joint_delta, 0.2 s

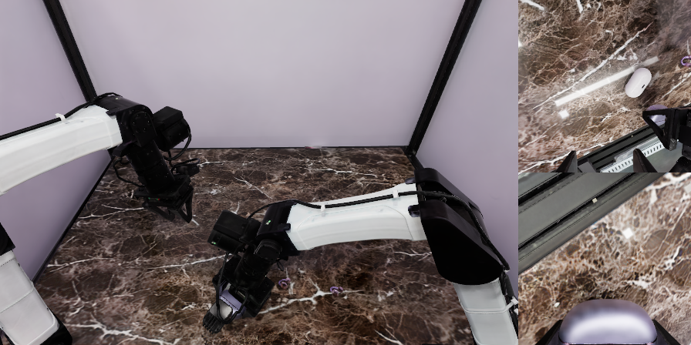R joints 76 123 93 -41 -12 -74, 113 73 47, -11 38 -92, 55 79 26, 65. L joints -34 97 91 -80 13 -15, 240 190 180, -8 -24 -97, -32 -91 25, 44. Camera -179 13 651, 77 0 -64, 0 -100 -1

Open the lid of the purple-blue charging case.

R489440414667521616494 L500500500500500500501
